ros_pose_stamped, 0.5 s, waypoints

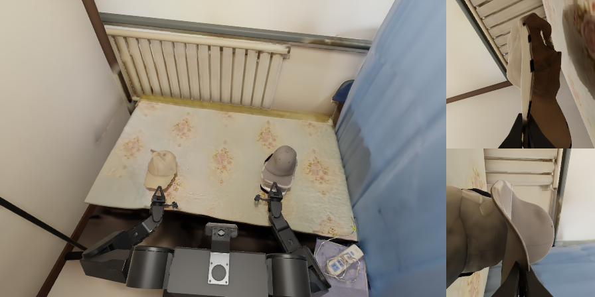R 493 -272 136, 99 -6 11, -10 3 99, 4. L 452 353 93, 99 9 12, 8 37 -92, 4. Camera -118 -3 1204, 62 2 -79, 5 -100 2
right_pose: {position: {x: 0.4928, y: -0.2719, z: 0.1365}, orientation: {x: 0.482, y: 0.464, z: 0.503, w: 0.547}}
right_gripper: {position: 0.0041}
left_pose: {position: {x: 0.4520, y: 0.3528, z: 0.0930}, orientation: {x: -0.399, y: 0.528, z: -0.394, w: 0.638}}
left_gripper: {position: 0.0040}

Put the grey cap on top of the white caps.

right_pose: {position: {x: 0.4909, y: -0.2674, z: 0.1151}, orientation: {x: 0.487, y: 0.471, z: 0.505, w: 0.535}}
right_gripper: {position: 0.0000}
left_pose: {position: {x: 0.4520, y: 0.3529, z: 0.0930}, orientation: {x: -0.399, y: 0.528, z: -0.393, w: 0.638}}
left_gripper: {position: 0.0000}
